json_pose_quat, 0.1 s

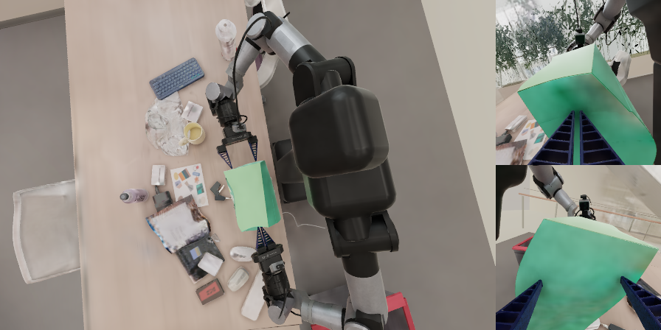R 251 -54 248, -16 99 0, 96 15 22, 100. L 233 206 251, 10 -99 3, -97 -10 -24, 9. Camera 253 41 1094, -2 -10 -100, -98 18 0
{"right": {"position": [0.251, -0.054, 0.248], "rotation": [0.482, -0.396, -0.586, -0.517], "gripper": 0.100}, "left": {"position": [0.233, 0.206, 0.251], "rotation": [0.415, 0.457, -0.525, 0.586], "gripper": 0.009}}

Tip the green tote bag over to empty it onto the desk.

{"right": {"position": [0.255, -0.050, 0.254], "rotation": [0.495, -0.397, -0.578, -0.514], "gripper": 0.099}, "left": {"position": [0.234, 0.203, 0.254], "rotation": [0.427, 0.460, -0.519, 0.580]}}
